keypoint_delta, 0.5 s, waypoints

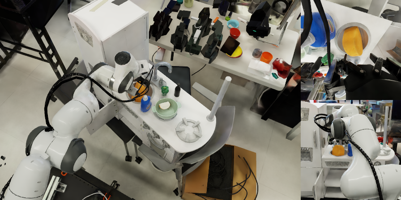R -62 1105 792, 17 94 30, -84 -3 54, 89. Camera 1434, 0 85 52, 100 0 0

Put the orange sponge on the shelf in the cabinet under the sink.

R509507493500502509479502489
